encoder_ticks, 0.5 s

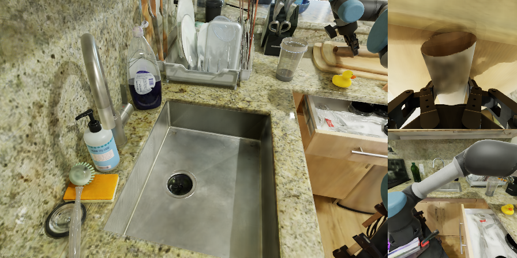R joints -213 -29 37 -99 -126 -92, 717 -481 219, -31 -50 -81, 85 -53 0, 42. Camera 57 656 673, 67 -31 -68, -41 -91 2
-377,1720,2465,927,615,1005,42

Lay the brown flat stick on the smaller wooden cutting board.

-377,1720,2461,930,615,1005,9
